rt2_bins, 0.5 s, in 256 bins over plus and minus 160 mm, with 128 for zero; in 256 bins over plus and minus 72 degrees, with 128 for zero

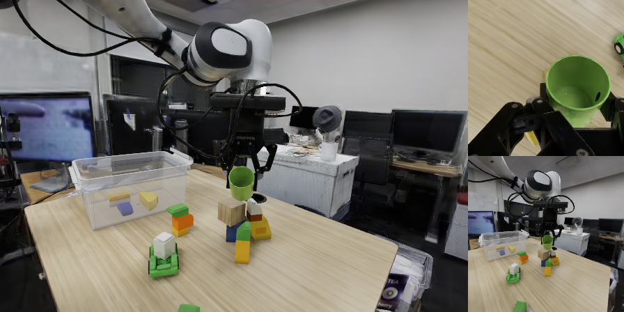R 520 -332 183, -24 -13 -96, -44 90 -1, 53. Camera 135 -585 356, 79 57 -23, 59 -80 5

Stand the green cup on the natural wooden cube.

0 149 152 148 111 151 191 218
